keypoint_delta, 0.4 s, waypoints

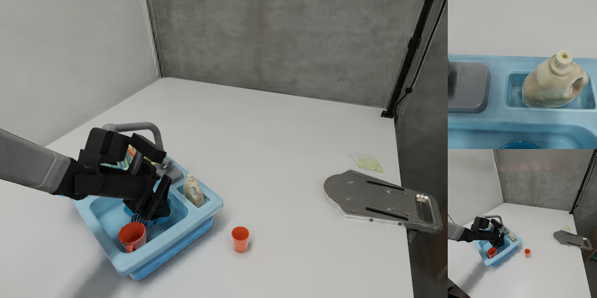R -171 475 441, 53 67 52, 70 1 -71, 52. Camera 565, -2 58 82, 100 4 0

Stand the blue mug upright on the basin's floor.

R501516500510496498500497505
